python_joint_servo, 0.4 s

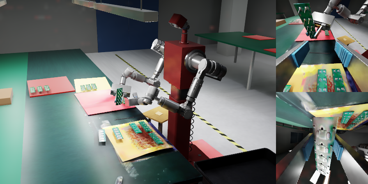R joints 121 -98 77 82 53 -64 -59, 463 -62 134, 40 86 -32, -92 38 -14, 37. L joints -112 -89 105 -97 -71 85 59, 410 73 177, 0 -94 -34, -100 0 -1, 58. Camera 952 1678 860, -32 -88 -34, -94 34 0
right.servo_j([2.111, -1.704, 1.338, 1.432, 0.934, -1.119, -1.029])
right.gripper.move(0.037)
left.servo_j([-1.954, -1.553, 1.829, -1.688, -1.247, 1.491, 1.031])
left.gripper.move(0.058)

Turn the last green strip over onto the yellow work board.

right.servo_j([1.907, -1.807, 1.347, 1.374, 1.260, -0.911, -1.318])
right.gripper.move(0.032)
left.servo_j([-1.896, -1.630, 1.680, -1.500, -1.504, 1.463, 1.305])
left.gripper.move(0.057)
